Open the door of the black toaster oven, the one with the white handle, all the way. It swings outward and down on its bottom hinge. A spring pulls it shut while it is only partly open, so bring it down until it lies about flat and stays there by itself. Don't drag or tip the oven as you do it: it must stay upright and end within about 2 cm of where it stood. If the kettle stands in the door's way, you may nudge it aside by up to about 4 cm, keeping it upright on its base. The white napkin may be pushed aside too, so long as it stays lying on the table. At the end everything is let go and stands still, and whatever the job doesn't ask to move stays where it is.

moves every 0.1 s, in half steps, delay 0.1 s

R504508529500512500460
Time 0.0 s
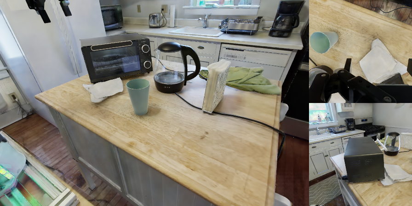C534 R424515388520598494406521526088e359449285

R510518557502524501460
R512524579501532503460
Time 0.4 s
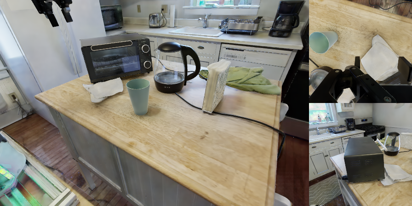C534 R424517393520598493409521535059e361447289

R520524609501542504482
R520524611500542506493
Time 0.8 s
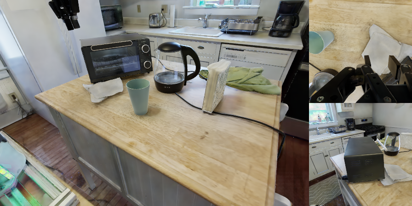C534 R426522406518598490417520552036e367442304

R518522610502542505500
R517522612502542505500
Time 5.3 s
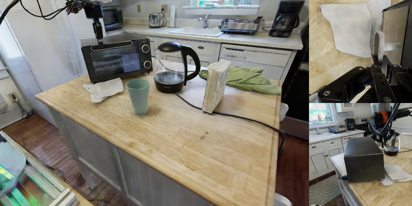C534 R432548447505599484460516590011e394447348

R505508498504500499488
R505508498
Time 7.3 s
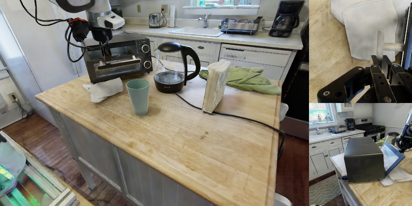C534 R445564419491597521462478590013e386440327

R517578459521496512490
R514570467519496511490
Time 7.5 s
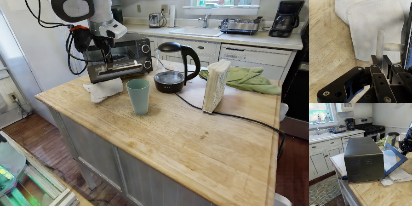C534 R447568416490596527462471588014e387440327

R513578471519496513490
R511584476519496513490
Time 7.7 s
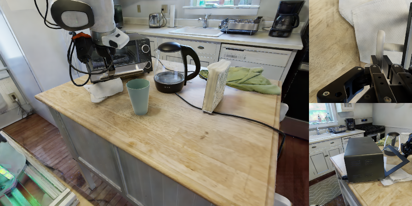C534 R448574413488594532463466586014e389441329

R509582482519496513490
R505580487517494510490
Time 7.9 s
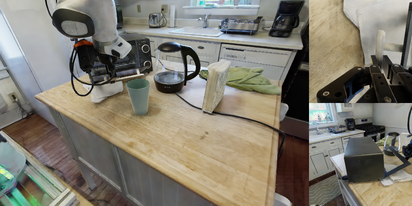C534 R449579412486592537464460585015e392442331

R503566492514494509490
R501552498512494508490
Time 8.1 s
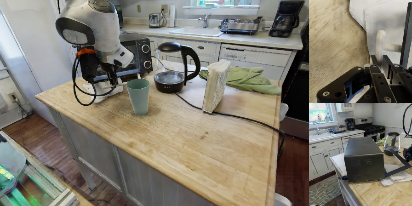C534 R449584410484590541465456583015e395443334

R501536498508494507514
R501524498504494506510
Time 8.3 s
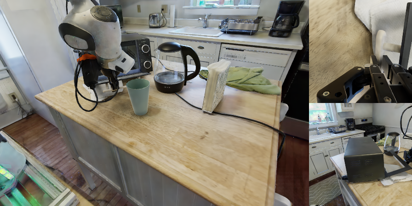C534 R449587410483589543466454582015e398444336

R501514498504494506511
R501506503505494504500
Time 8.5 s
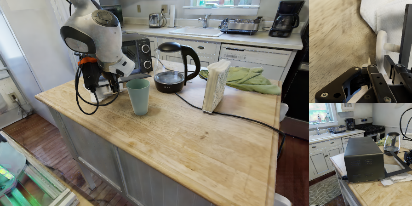C534 R450590407483589542466455582023e399444337

R503484510508494503500
R503470510508494503500
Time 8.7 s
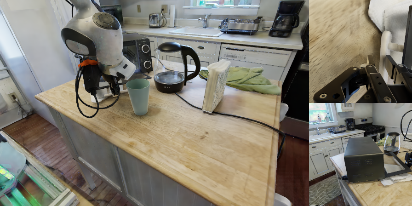C534 R450591406483589542466455583025e400445337

R508444496507494505500
R510420484507494505500
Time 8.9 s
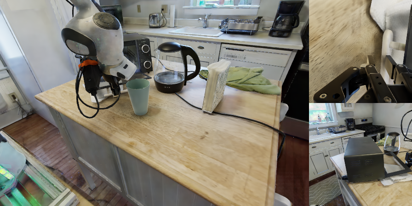C534 R451590405483589541466455583025e400444337

R505388480497494501500
R498364482488496498500
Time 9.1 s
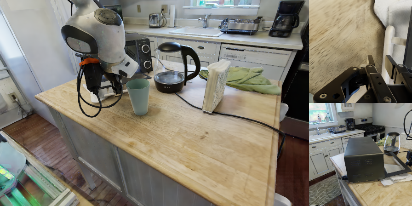C534 R454587402484590541464456583025e398443334

R487366493486498497540
R478378503486498497540
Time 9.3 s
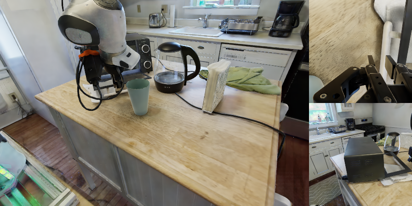C534 R456579400486592537463460584027e393442329

R473418503491498501540
R475452504494498504540
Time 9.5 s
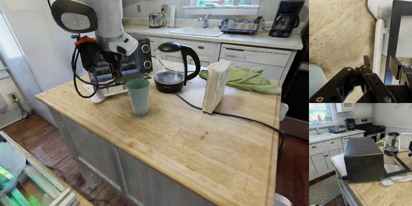C534 R456571401488593534462464585043e388440324

R478476503497498508540
R482488502497498509531
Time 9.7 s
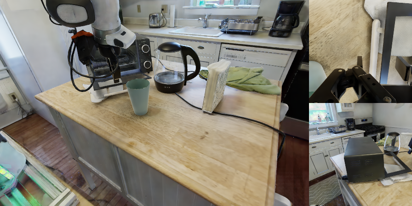C534 R455568400489594533462465586062e385440321

R483488505497498509521
R485486507499496508512
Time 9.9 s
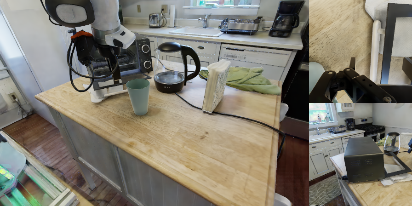C534 R455568400489594533462466586081e385440321

R488484510500496506500
R492486510
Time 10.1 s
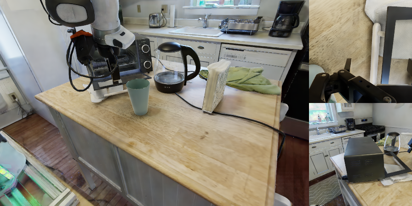C534 R454568400487594532462465586088e385440321

R495490507
R499496504
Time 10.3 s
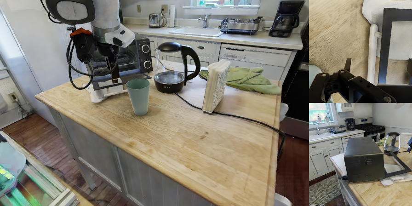C534 R453567401486594532462465586088e384440321

hold
hold
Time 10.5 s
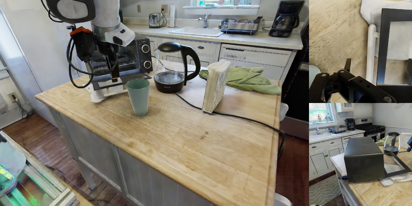C534 R453566401485594532462465585088e384440321

hold
hold
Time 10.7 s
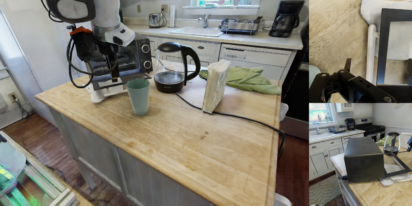C534 R453566401485594532462465585088e384440321

hold
hold
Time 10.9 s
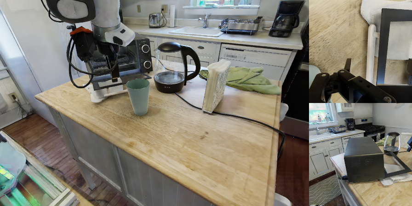C534 R453566401485594532462465585088e384440321

hold
hold
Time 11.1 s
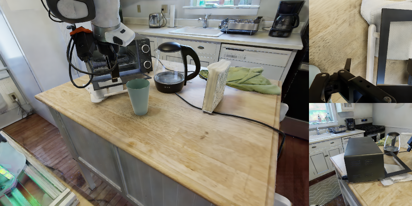C534 R453566401485594532462465585088e384440321

hold
hold
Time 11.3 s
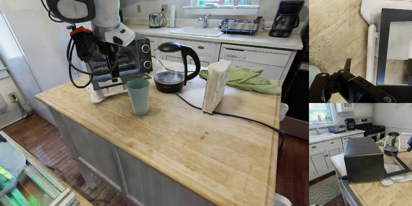C534 R453566401485594532462465585088e384440321

hold
hold
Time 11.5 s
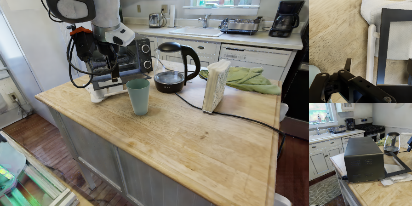C534 R453566401485594532462465585088e384440321

hold
hold
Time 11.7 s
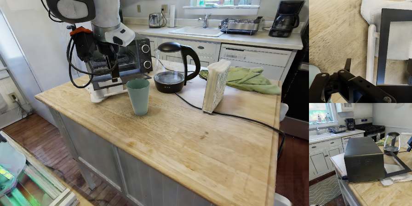C534 R453566401485594532462465585088e384440321

done
